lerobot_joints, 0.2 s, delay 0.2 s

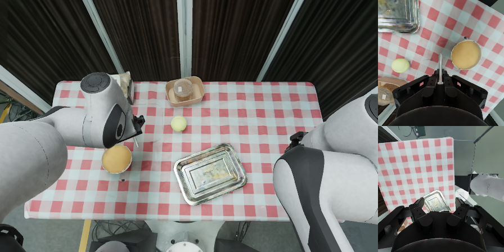R joints 0 -40 0 -155 0 113 44, 324 -252 300, -3 1 -100, -100 0 3, 85. L joints -10 -1 10 -148 -2 147 106, 439 243 127, -1 -2 -100, -49 87 -1, 8. Camera 177 -2 897, 37 5 -93, 11 -99 -1
{"right_j1.pos": -0.5, "right_j2.pos": -39.9, "right_j3.pos": -0.3, "right_j4.pos": -154.6, "right_j5.pos": 0.3, "right_j6.pos": 113.1, "right_j7.pos": 44.3, "right_grip.pos": 100, "left_j1.pos": -10.3, "left_j2.pos": -0.5, "left_j3.pos": 9.6, "left_j4.pos": -148.4, "left_j5.pos": -2.1, "left_j6.pos": 147.4, "left_j7.pos": 106.5, "left_grip.pos": 9}

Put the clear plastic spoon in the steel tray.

{"right_j1.pos": -0.5, "right_j2.pos": -39.9, "right_j3.pos": -0.3, "right_j4.pos": -154.6, "right_j5.pos": 0.3, "right_j6.pos": 113.1, "right_j7.pos": 44.3, "right_grip.pos": 100, "left_j1.pos": -13.9, "left_j2.pos": -2.9, "left_j3.pos": 3.9, "left_j4.pos": -151.3, "left_j5.pos": 0.6, "left_j6.pos": 148.3, "left_j7.pos": 74.4, "left_grip.pos": 1}
